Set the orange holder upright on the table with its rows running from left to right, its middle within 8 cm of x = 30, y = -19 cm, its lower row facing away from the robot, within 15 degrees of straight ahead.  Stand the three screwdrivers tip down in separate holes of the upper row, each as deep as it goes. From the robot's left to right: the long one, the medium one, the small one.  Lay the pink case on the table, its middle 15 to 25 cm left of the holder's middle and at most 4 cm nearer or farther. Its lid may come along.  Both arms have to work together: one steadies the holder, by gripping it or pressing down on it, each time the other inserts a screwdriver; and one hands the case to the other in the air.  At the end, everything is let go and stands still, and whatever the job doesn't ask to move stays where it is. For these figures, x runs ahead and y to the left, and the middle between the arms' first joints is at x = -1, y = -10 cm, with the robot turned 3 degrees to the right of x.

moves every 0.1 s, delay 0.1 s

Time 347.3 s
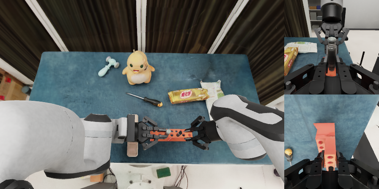C567 R547682284443582501499500400021e563539212 L523671283597525500500500400015e446546239

R501501498 L499502500500501502527
R501501498 L499502500500501502526
R501501498 L499501500501501502517
R501501498 L499499501501501502508
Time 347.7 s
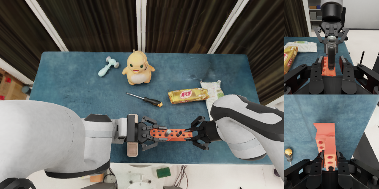C567 R547682284443582501499500400021e563539212 L523672283597525500500499400038e446546240

R501501498 L499499501
R501501498
R501501498
R501501498
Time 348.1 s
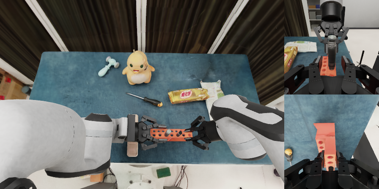C567 R547682284443582501499500400021e563539212 L523672283597526499499500400042e446546240

R501501498 L499498499
R501501498 L500497499
R501501498 L500497499
R501501498 L489494506500504506500
R501501498 L478492513500508512500
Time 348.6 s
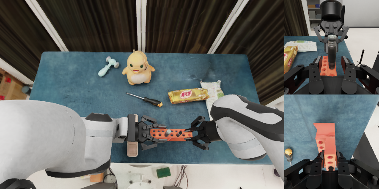C567 R547682284443582501499500400021e563539212 L523672283596528498498501400042e446545239

R501501498 L476494526501513522500
R501501498 L478496536503516530500
R501501498 L486501540505518535500
R501501498 L493506539507518537500
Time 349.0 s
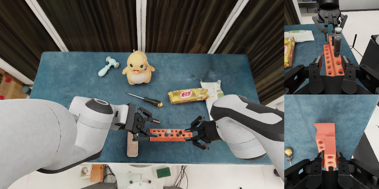C567 R547682284443582501499500400021e563539212 L514672292582554484480501402042e444543234

R501501498 L499512535509516539500
R501501498 L502518532510514540500
R501501498 L503522530511509540506
R501501498 L503526530511504541506
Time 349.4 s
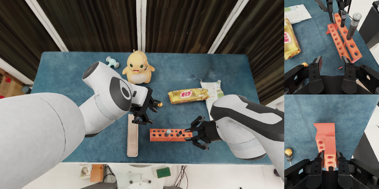C567 R547682284443582501499500400021e563539212 L512672304549586484464503407044e446543232

R501501498 L502530530512501541500
R501501498 L500534532512499541500
R501501498 L498537535513498542500
R501501498 L495539539513497543500
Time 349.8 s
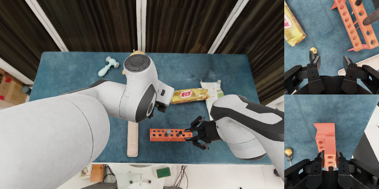C567 R547682284443582501499500400021e563539212 L512675311514599497461503408048e452545234

R501501498 L494543544513497543500
R501501498 L492546547512496544500
R501501498 L491548544508496533500
R501501498 L490549539504496523500
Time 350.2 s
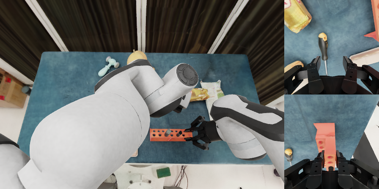C567 R547682284443582501499500400021e563539212 L513682322476596515460504408048e466552239

R501501498 L488540527500497515500
R501501498 L484529517498497510500
R501501498 L484518508497497508500
R501501498 L486511502497497506500
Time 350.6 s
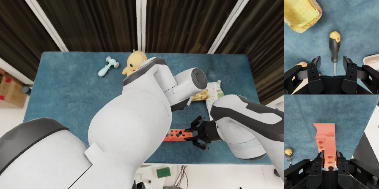C567 R547682284443582501499500400021e563539212 L514691330466592519461504408048e476561244

R501501498 L487509498497498506500
R501501498 L487510497496498506500
R501501498 L488511497497498505500
R501501498 L492510499498499503500
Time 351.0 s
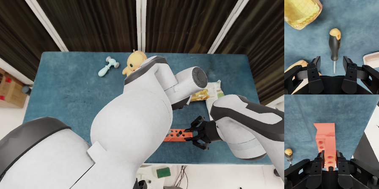C567 R547682284443582501499500400021e563539212 L512691331462591518462502408048e476562245

R501501498 L496508500
R501501498 L499504500
R501501498
R501501498 L502497499
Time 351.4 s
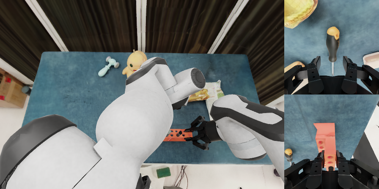C567 R547682284443582501499500400021e563539212 L510694331460590516463500407048e477564246

R501501498 L502497499
R501501498 L501497498
R501501498 L500498497
R501501498 L500499497
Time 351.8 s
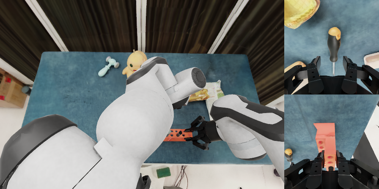C567 R547682284443582501499500400021e563539212 L511694331460590516462500407048e478564246

R501501498 L499498498
R501501498 L499498498
R501501498 L498498498
R501501498 L499498498
R501501498 L499498498
R501501498 L499499498
R501501498 L499499498
R501501498 L499500498
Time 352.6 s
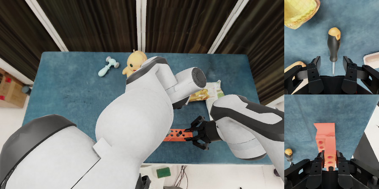C567 R547682284443582501499500400021e563539212 L511693331461590516462500407048e477564246

R501501498 L498500498
R501501498 L499501499
R501501498 L499500499
R501501498
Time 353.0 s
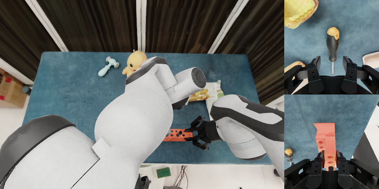C567 R547682284443582501499500400021e563539212 L511693330460590516463500407048e477564246

R501501498
R501501498
R501501498
R501501498
R501501498
R501501498 L498508500
R501501498 L496514500
R501501498 L494519500
R501501498 L494523502
R501501498 L495523505
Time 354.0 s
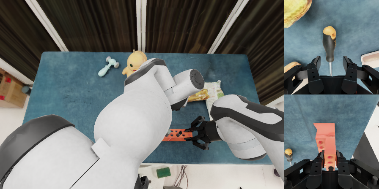C567 R547682284443582501499500400021e563539212 L509695329460590515462499407048e477564246

R501501498 L497523507
R501501498 L499518508
R501501498 L502514508
R501501498 L503510507
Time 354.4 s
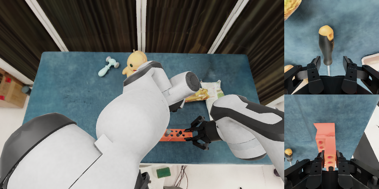C567 R547682284443582501499500400021e563539212 L507699329460590515462498407048e477565247

R501501498 L504508507
R501501498 L504508507501500499460
R501501498 L504508507501500499460
R501501498 L503508507501499500460
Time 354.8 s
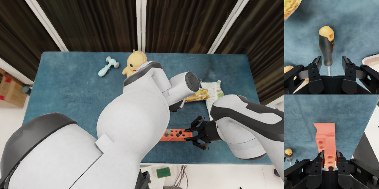C567 R547682284443582501499500400021e563539212 L507699329460591515462499408039e477565248

R501501498 L502506506501499500466
R501501498 L502505505501499500475
R501501498 L502503505501499500481
R501501498 L502503505501499500481
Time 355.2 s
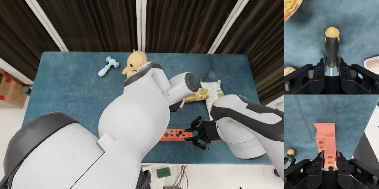C567 R547682284443582501499500400021e563539212 L507700329460591515462499408018e478566248

R501501498 L502503505501499500481
R501501498 L502503505
R501501498 L502503505
R501501498 L502503505
R501501498 L502503505
R501501498 L502503505
R501501498 L502503505
R501501498 L502503505
R501501498 L502503505
R501501498 L502503505
R501501498 L502503505
R501501498 L502503505
R501501498 L502503505
R500502499 L502488501500499497490
R499502500 L502473498498498494490
L502452486494494481490
L501432473489492470490
L498422461487491460490
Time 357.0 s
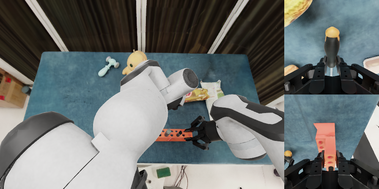C567 R547682284443582501499500400021e563539212 L510695329471595510467500406018e472561246

L492418452486490455490
L490423446488490453490
L490431442490491452490
L492438440493491452490
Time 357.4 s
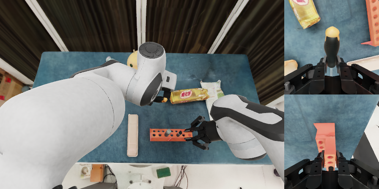C567 R547682284443582501499500400021e563539212 L510676322511599495479498402018e455548239

L494441440495491453490
L496440438497490453490
L498437435497491452490
L500433432499492454490
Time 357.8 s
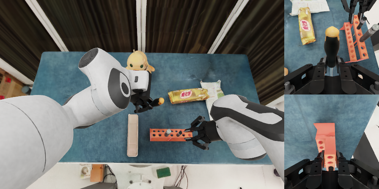C567 R547682284443582501499500400021e563539212 L508661309556582493491497400018e441540224

L500430432501493457490
L501437436502495468490
L503444440503498477490
L506462452503500485490
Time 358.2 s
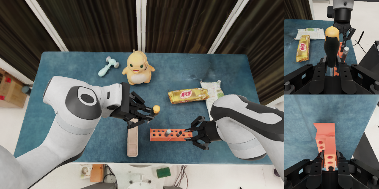C567 R547682284443582501499500400021e563539212 L507647295582558498500496400018e429538208

L509477464503501490490
L511492475502501493490
L513502482501502494490
L511502487502502495490
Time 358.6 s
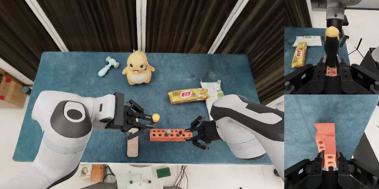C567 R547682284443582501499500400021e563539212 L508642287585552499501497400018e423539198

L510500490502502496490
L508497493502501497490
L508495493502501497490
L508494494502501497490
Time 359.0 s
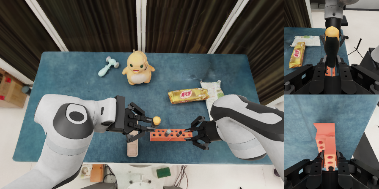C567 R547682284443582501499500400021e563539212 L508644285586551499500497400018e424539199

L508494494502501497490
L506495494501501497490
L504496495
L501497496
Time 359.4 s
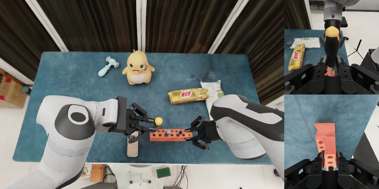C567 R547682284443582501499500400021e563539212 L510643285587550499500498400018e424539199

L500497497
L499496498
L500496498
L500497499
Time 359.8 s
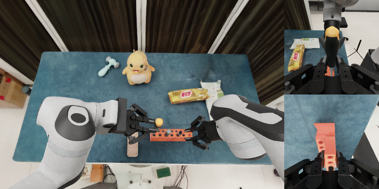C567 R547682284443582501499500400021e563539212 L510643284587549499500499400018e424539198

L500498499
hold
hold
hold
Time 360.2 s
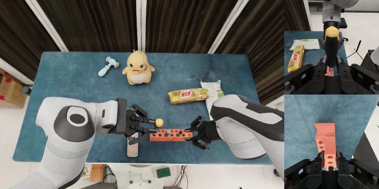C567 R547682284443582501499500400021e563539212 L510642283587549499499499400018e423539198

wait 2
L498503501
L498506500
L498509500
L499508500
L499510501
L499511503
L499514503
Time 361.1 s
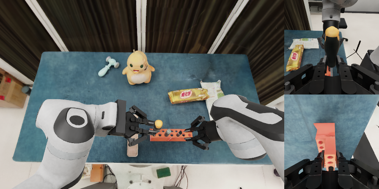C567 R547682284443582501499500400021e563539212 L510643283587548499500498400018e423539198

L500513504
L500511504
L500508504
L500506504
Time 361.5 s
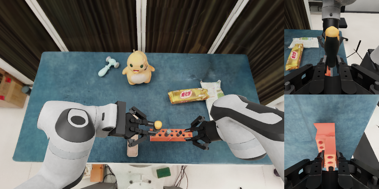C567 R547682284443582501499500400021e563539212 L510645282587548499500498400018e424538199

L501505504
L501504504
L501503504
L502504504
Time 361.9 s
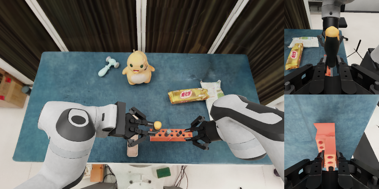C567 R547682284443582501499500400021e563539212 L510647283587549499500498400018e425538200

L502505504
L502506502
L501508501
L501508501
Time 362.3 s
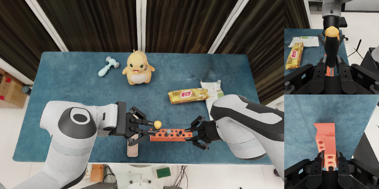C567 R547682284443582501499500400021e563539212 L510648283587549499500498400018e426538202

L501507501
L501508501
L501508500
L501507500
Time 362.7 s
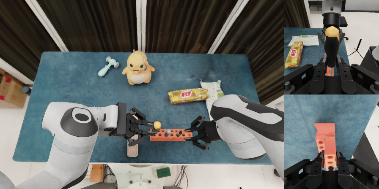C567 R547682284443582501499500400021e563539212 L510651283587549499500498400018e427538205

L501508500
L501508500
L502507500
L502508500
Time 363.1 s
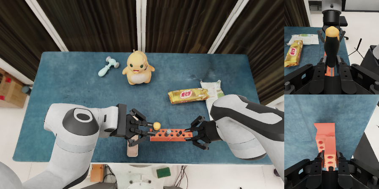C567 R547682284443582501499500400021e563539212 L510653283587549499500498400018e429538207

L502508500
L502507500
L501508500
L501508500
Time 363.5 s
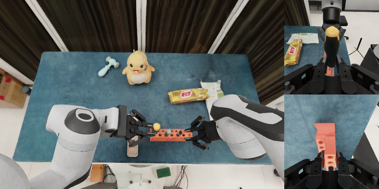C567 R547682284443582501499500400021e563539212 L510656283587549499500498400018e430538209

L501508500
L502508500
L502509500
L502508500
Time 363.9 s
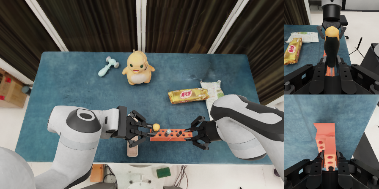C567 R547682284443582501499500400021e563539212 L510658283587548499500498400018e431538212

L502508500
L502509500
L502508500
L501508500
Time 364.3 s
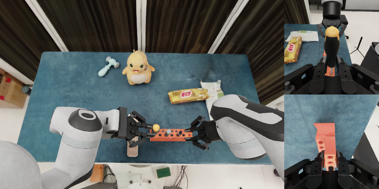C567 R547682284443582501499500400021e563539212 L510661284587548499500498400018e433538215

L501509500
L501508500
L502508500
L502509499
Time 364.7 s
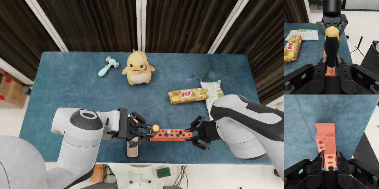C567 R547682284443582501499500400021e563539212 L509663284587548499500498400018e434538217

L502508499
L502509499
L502509499
L502508500
